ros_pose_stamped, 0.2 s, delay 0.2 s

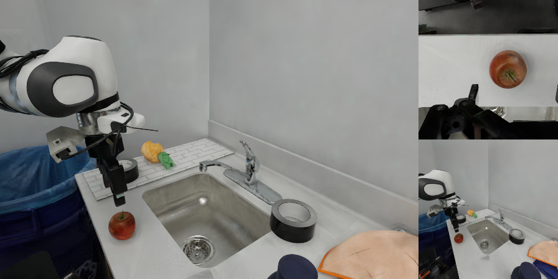R 344 161 121, 1 0 -100, 16 99 0, 88. Camera 165 -341 455, 65 66 -37, 71 -70 -1
pose: {position: {x: 0.3441, y: 0.1614, z: 0.1207}, orientation: {x: 0.081, y: 0.997, z: 0.000, w: 0.003}}
gripper: {position: 0.0882}

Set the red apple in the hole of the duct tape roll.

pose: {position: {x: 0.3491, y: 0.1604, z: 0.0675}, orientation: {x: 0.081, y: 0.997, z: -0.001, w: 0.001}}
